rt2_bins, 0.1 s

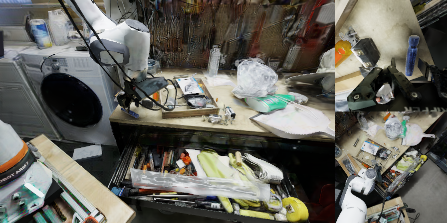R 411 -47 31, 2 27 -96, -100 8 0, 50. Camera 35 -515 438, 65 48 -60, 59 -81 -1

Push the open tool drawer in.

0 123 116 130 126 129 120 109
